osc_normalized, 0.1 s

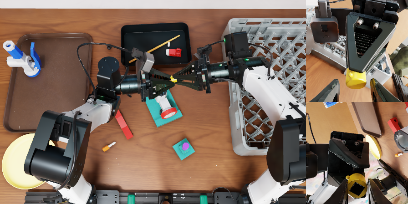R 350 -30 204, -3 96 -28, -36 -28 -89, 19. L 344 -4 197, 12 -99 -7, -84 -14 52, 31. Camera 29 38 898, 34 1 -94, 1 -100 0

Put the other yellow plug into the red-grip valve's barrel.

[0.000, 0.000, 0.000, 0.000, 0.000, 0.000, 0.72, -0.003, 0.078, 0.018, -0.002, 0.000, 0.019, 0.32]
